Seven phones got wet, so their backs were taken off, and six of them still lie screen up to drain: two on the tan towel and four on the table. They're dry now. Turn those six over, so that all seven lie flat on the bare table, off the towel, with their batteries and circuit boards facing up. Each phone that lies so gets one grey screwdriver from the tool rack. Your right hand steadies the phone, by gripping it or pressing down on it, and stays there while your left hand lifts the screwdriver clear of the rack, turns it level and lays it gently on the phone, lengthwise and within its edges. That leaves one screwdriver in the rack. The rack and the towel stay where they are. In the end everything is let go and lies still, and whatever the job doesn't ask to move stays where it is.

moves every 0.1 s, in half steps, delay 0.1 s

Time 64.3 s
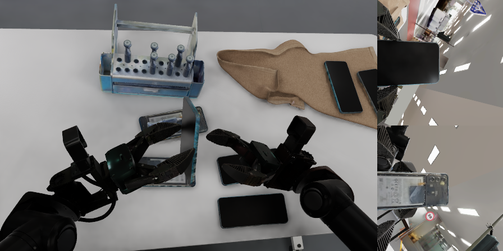C565 R529674313408460502478554581094e626660245 L525666317586472543524448418074e437640225

R496498500498500504500 L501484510501486470490
L504492504500492480490
Re505496506 L500498500501498494490e511514491
Re507496505 L496494502e503506494
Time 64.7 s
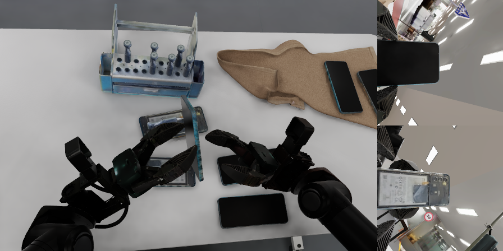C565 R529673313409458502477554581094e625660245 L525664318579461548522446419074e441644224

hold
hold
hold
hold
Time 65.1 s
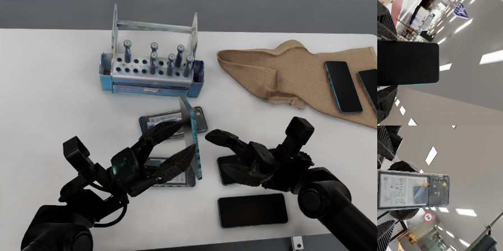C565 R529673313409458502477554581094e625660245 L525664318579461548522446419074e442645224

R488500497
R479502496498500500500
R477502494
R479500494498498500500
R487500495
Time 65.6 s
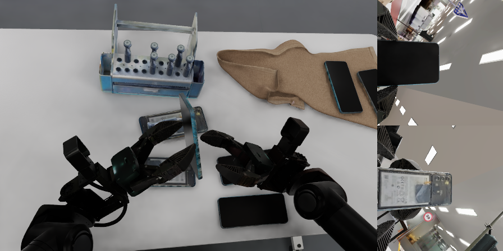C565 R525674312409458502477555580094e624661246 L525664319579461548522446419074e442645224

R487500495
R485502494
R483502492
R483502494
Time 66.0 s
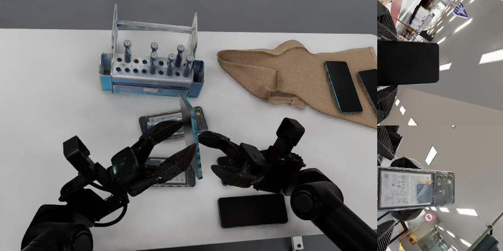C565 R523674312409458502476555580094e623661246 L525664319579461548522446419074e442645224

R489500495498500500461
R494500497498500500461
R498500496500500502465
R500500498500500502479e507496507
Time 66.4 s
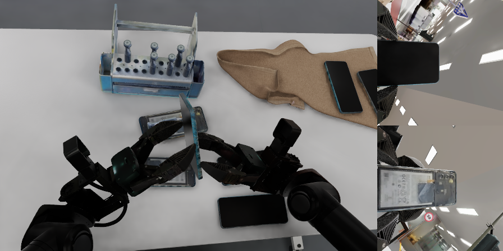C565 R522674311409458502476555580074e622661246 L525664319579461548522446419074e442645224

R500502498498500500482e507496507
R498502498500498498482
R498500498500500500482
R500500498
